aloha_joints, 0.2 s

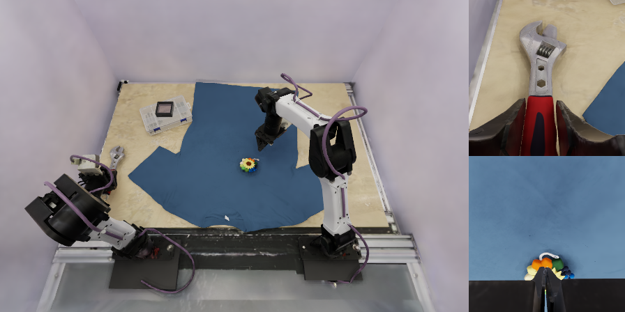R joints 24 127 105 -68 0 72, 363 -100 59, -1 -1 -100, -74 -68 1, 0. L joints 56 88 13 46 47 21, 264 475 47, 94 6 -33, 8 -100 3, 30. Camera -110 11 855, 48 0 -88, 0 -100 0
[0.974, 1.538, 0.227, 0.801, 0.822, 0.365, 0.34, 0.427, 2.210, 1.830, -1.192, 0.001, 1.263, 0.00]

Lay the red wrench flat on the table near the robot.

[0.965, 1.622, 0.232, 0.880, 0.802, 0.366, 0.00, 0.427, 2.210, 1.830, -1.192, 0.001, 1.263, 0.00]
